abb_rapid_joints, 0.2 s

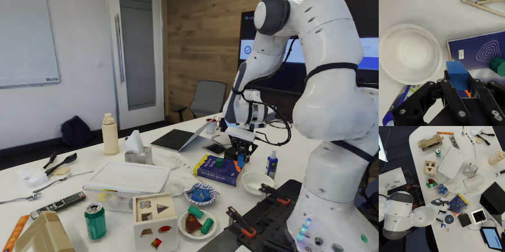R joints -25 32 -7 -131 13 164 34, 431 -295 145, 2 0 -100, 98 20 2, 30. Camera -98 565 661, 69 -64 -34, -67 -74 2
MoveAbsJ [-25.4,32.4,-7.3,-130.7,13.2,164.3,34.0], vmax, fine, tool0;
g_MoveTo 29.9;

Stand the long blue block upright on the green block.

MoveAbsJ [-20.7,35.9,-9.4,-122.5,12.3,158.4,39.9], vmax, fine, tool0;
g_MoveTo 0.0;
